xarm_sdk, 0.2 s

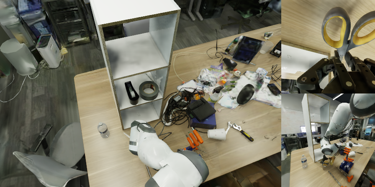R 622 158 87, 49 29 -82, -51 86 0, 21. Camera 201 223 1264, 55 -15 -82, -28 -96 -1
arm.set_servo_cartesian([622.4, 158.3, 87.4, 179.8, 35.0, -149.8])
arm.set_gripper_position(205)

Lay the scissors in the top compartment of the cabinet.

arm.set_servo_cartesian([623.8, 157.6, 87.7, 179.9, 35.0, -149.8])
arm.set_gripper_position(1)
